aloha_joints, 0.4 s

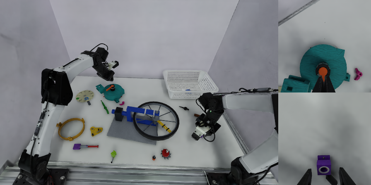R joints 14 89 47 -46 0 -116, 235 -342 35, 2 0 -100, 76 65 2, 44. L joints -18 140 136 -57 9 15, 551 197 138, 41 -29 -87, -58 -81 -1, 0. Camera -174 11 666, 75 0 -66, 2 -100 2
[-0.311, 2.436, 2.377, -0.999, 0.153, 0.265, 0.00, 0.242, 1.552, 0.813, -0.811, 0.001, -2.032, 0.46]

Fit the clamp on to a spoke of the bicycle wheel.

[-0.311, 2.436, 2.377, -0.999, 0.153, 0.265, 0.00, 0.234, 1.585, 0.806, -0.788, 0.002, -2.035, 0.47]
